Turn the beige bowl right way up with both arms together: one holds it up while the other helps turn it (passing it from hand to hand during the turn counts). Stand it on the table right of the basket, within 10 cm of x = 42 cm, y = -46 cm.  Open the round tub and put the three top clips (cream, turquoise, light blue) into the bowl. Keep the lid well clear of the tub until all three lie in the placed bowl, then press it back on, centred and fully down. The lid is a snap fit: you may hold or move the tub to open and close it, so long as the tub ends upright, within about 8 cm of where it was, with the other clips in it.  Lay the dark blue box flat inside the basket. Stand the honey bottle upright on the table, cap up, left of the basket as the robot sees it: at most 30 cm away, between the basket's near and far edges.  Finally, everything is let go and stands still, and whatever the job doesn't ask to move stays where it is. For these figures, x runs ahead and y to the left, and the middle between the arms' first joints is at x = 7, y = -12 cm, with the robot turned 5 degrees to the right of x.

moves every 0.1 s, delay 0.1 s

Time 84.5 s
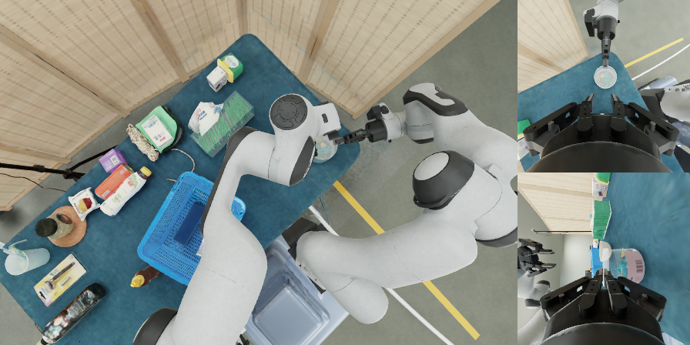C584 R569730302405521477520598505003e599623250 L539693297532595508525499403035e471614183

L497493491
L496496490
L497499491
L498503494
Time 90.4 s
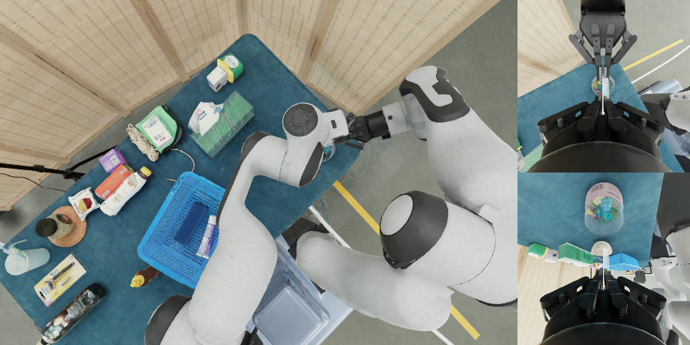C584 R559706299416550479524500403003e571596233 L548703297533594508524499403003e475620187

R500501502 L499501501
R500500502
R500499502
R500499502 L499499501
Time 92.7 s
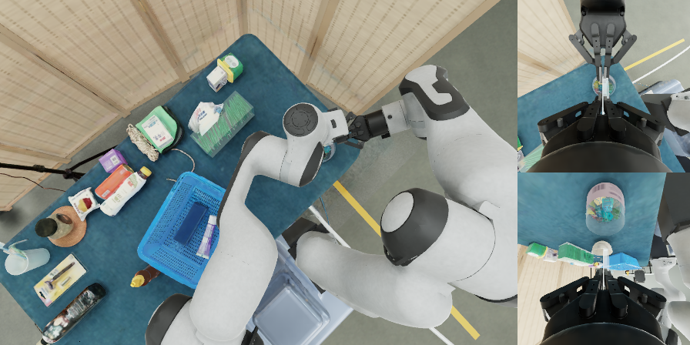C584 R559706300416549479524500403003e571596234 L548703297533594508524500403003e475620187

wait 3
R500500500500500499527
R500500500500500499527
R500500500500500499527
R500500500500500499515
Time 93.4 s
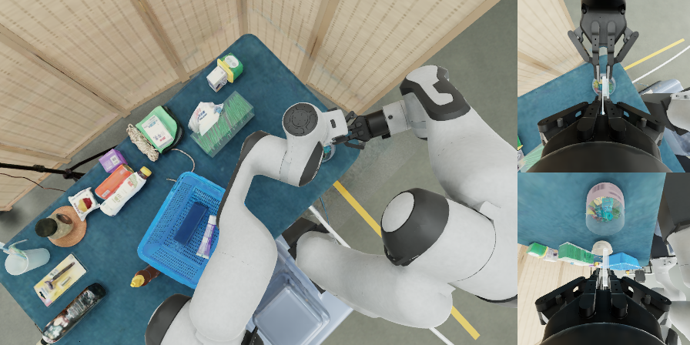C584 R559706300415549480524500403027e571596234 L547703297533594508524500403003e475620187

R498500500 L503499499
R497500500 L504499498
R497500500 L504499498
R497500500 L504500498
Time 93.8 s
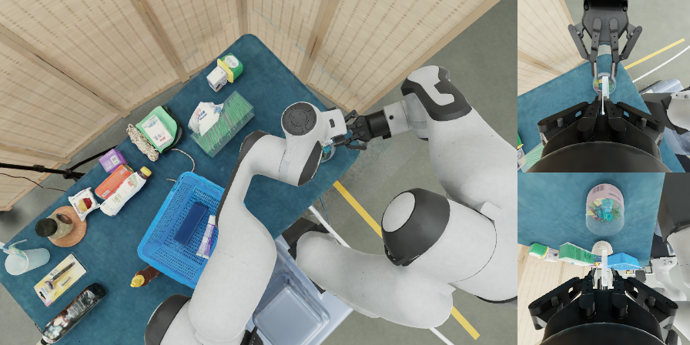C584 R559706300415549479524500403029e571596233 L547703297533594508525500403003e475620187

L503500499
hold
hold
hold
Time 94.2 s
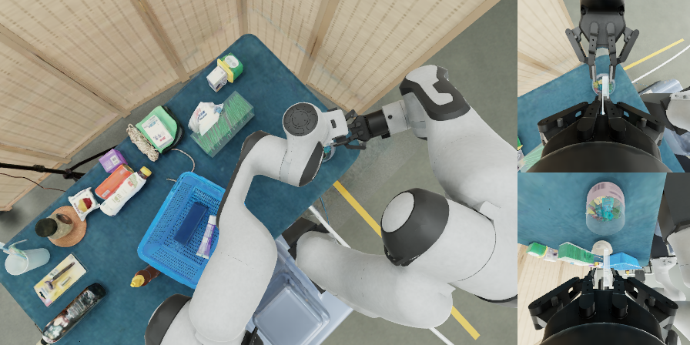C584 R559706300416549479524500403029e571596234 L547703297533594508524499403003e475620187

R510495502
R519490504
R521490504500500498510 L486501497
R520491501499500497510 L472501493
R513496496501499490510 L453500485
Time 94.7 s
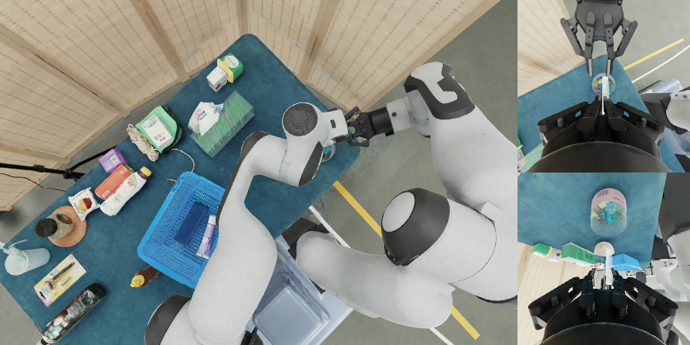C584 R562705303416552482523503403039e571596233 L546704297532594507524500403003e473618186

R507501492502498482500 L439498477
R501506489504497474500 L433495460
R493509487506497468500 L432493446500499499497
R486511483507497466500 L433491433
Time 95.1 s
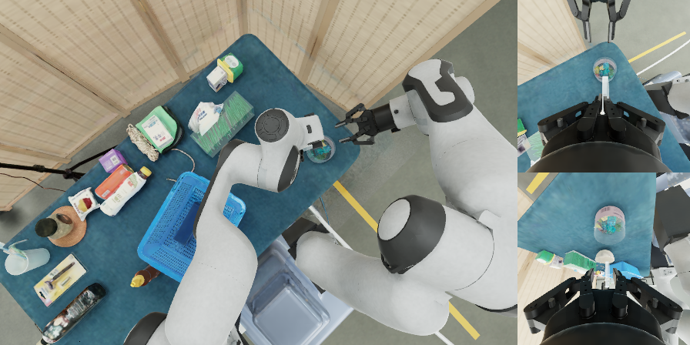C584 R565707305428567483525503403039e566593228 L526704291531595508523500403003e466610179

R484512480508497465500 L435491424500499500497
R486513478508498465500 L435491420
R489515478508498465500 L434491420500498500497
R491516479508498465500 L434491422
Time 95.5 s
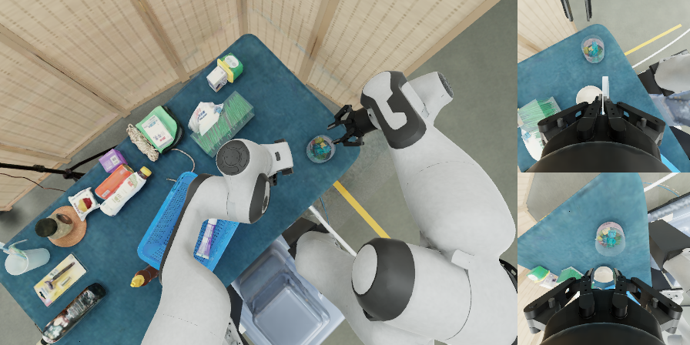C584 R560710304452587488528503404039e556589218 L509702274529595506522500402003e460598164

R492517481509498466500 L434491424501498500497
R493518483508498467500 L434491427
R494518484508499469500 L434491428501497500497
R495520485506499478500 L434490428
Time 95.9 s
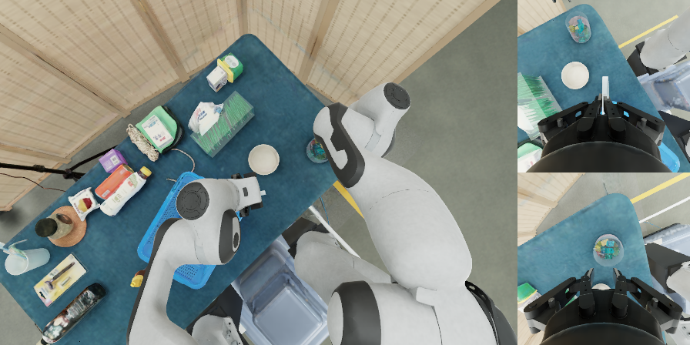C584 R556716301484599496531501405039e548588208 L488701253526596505522499402003e457590143

R495522486504500486500 L436490427501498499497
R497527488501500492500 L438489429501498499497
R497531490500501495500 L441488430
R495535493 L452489442
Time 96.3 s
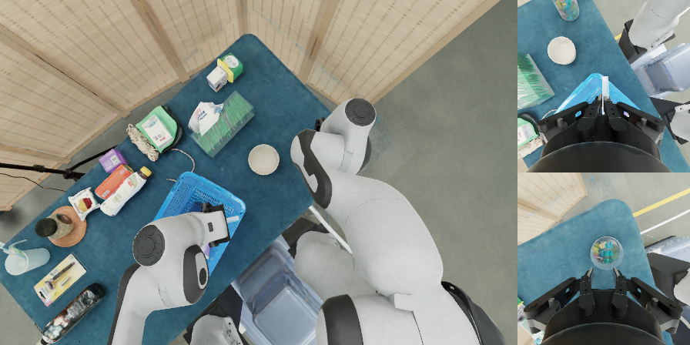C584 R552722298499600501532501405039e545588207 L464700230524597504523499403003e457588120

R493538494 L462490454
R495531496 L478492473
R497522497 L490495486
R499513499 L496496495
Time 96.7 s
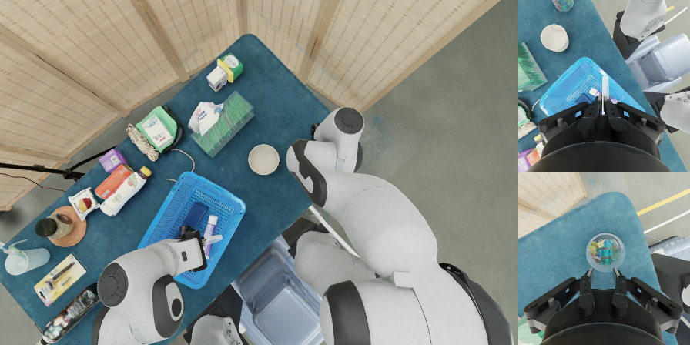C584 R550729297500600501532501405039e546588211 L455698219525596506524500403003e458589108

R501507500 L498497499
R502505500 L498497500
R501504500 L498497500
R501504500 L498497501
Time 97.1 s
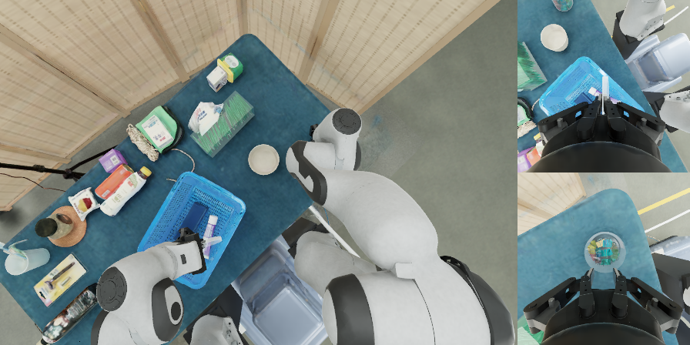C584 R550731297500600500532500405039e547588213 L455698218525597506524500403003e458590106

R501504501 L498497501
R501503501 L498497501
L499497501
L500497502
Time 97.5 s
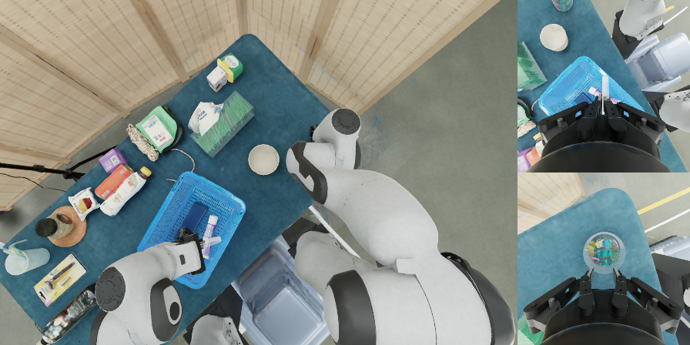C584 R551732297500600500531500405039e547588214 L455698218526596506524500403003e458590106

L501498501
hold
hold
hold
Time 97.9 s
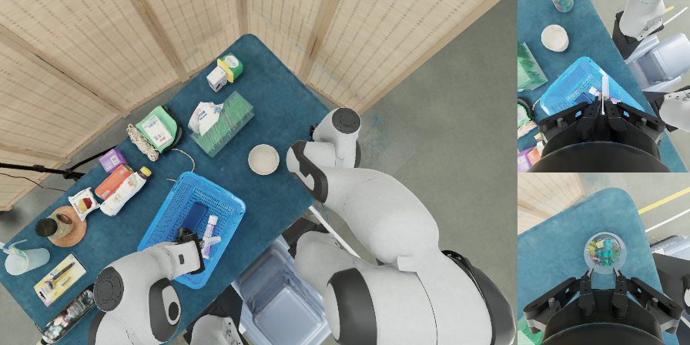C584 R551732297500600500531500405039e547588215 L455697218526596506524500403003e458590106

hold
R503498499501499494489
R507498500502498488489
R511496500504498479489
R514495500506498473500
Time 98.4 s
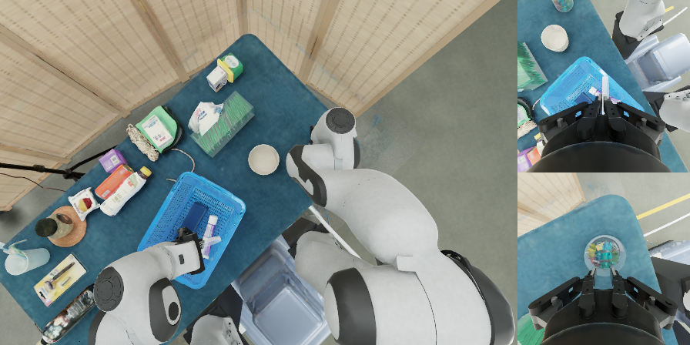C584 R552732297509600500533498406029e547588215 L455697218526596506524500403003e458590106

R515494500507498471500
R517493499507498471500
R516494498504499478500
R514496499502500484500
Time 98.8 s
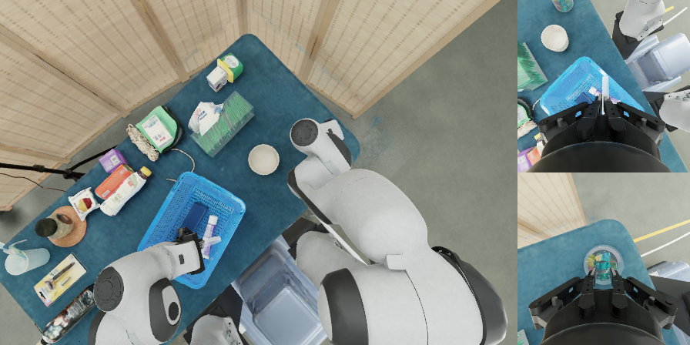C584 R555732297539592509535494407028e545589215 L455697218526596506524500403003e458590106

R511496501501500491500
R509498501500501495500
R507499500499501497500
R506499499498501497500
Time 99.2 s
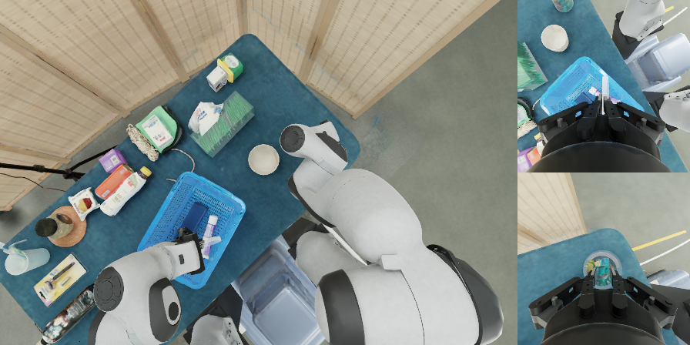C584 R557731298545589511536494407028e544589215 L455697218526596506524500403003e458590106

R505500498498501498500
R504500498
R503500499
R502500499
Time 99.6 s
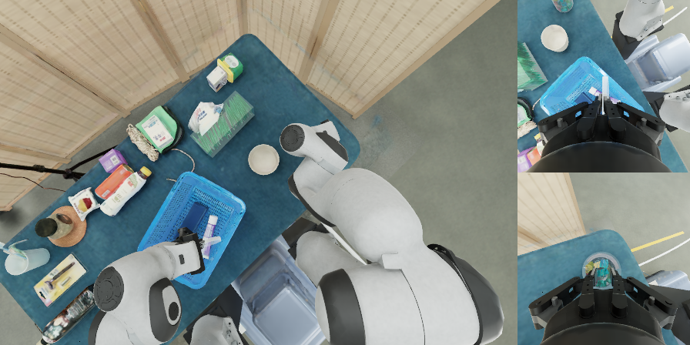C584 R558731298546588510535493407028e544589216 L455697218526596506524500403003e458590106

hold
hold
hold
hold
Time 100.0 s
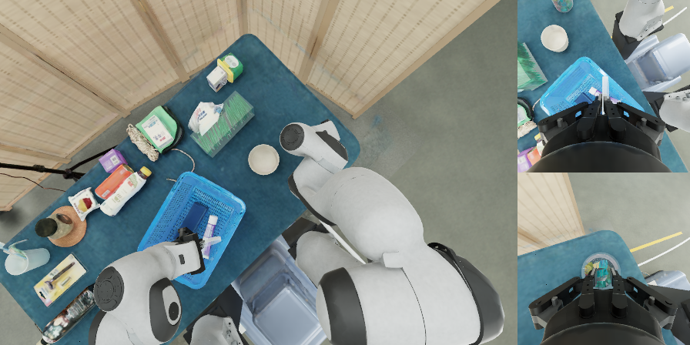C584 R558731298546588510535492406028e545589216 L455697218526596506524500403003e458590106

R501502500
R503505500
R504506500
R505508501
R505509502
R504508502
